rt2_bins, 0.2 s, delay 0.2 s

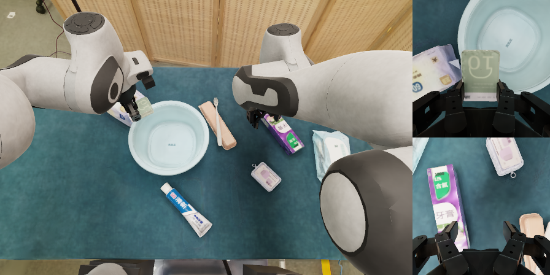R 518 -194 102, -21 -9 -97, -42 91 0, 66. L 488 213 185, 0 0 -100, -84 -54 0, 42. Camera 142 -19 858, 38 2 -93, 6 -100 1

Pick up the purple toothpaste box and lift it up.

0 117 98 123 136 114 139 21 145 109 123 129 127 136 250
